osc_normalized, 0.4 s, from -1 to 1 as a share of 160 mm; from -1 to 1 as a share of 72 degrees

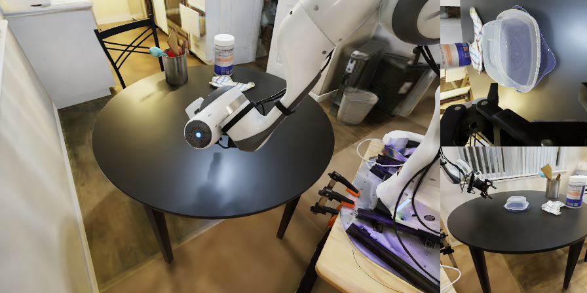R 630 125 103, 39 -76 -52, -23 46 -86, 88. Camera 208 678 631, 43 -58 -69, -79 -61 2

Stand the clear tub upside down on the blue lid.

[0.002, 0.000, -0.001, 0.000, 0.000, 0.000, -1.00]
